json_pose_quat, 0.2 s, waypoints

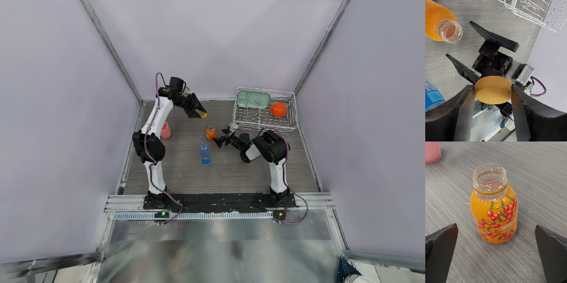R 387 -10 81, 65 76 -3, 75 -65 -10, 84. L 423 84 253, 29 -63 -72, 24 -68 69, 39. Camera -169 17 958, 50 1 -87, -1 -100 -2
{"right": {"position": [0.387, -0.010, 0.081], "rotation": [0.320, -0.665, -0.266, -0.620], "gripper": 0.084}, "left": {"position": [0.423, 0.084, 0.253], "rotation": [0.362, 0.912, 0.168, 0.094], "gripper": 0.039}}

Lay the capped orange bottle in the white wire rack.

{"right": {"position": [0.385, -0.008, 0.075], "rotation": [0.297, -0.650, -0.295, -0.634], "gripper": 0.085}, "left": {"position": [0.430, 0.093, 0.247], "rotation": [0.337, 0.912, 0.223, 0.065], "gripper": 0.029}}
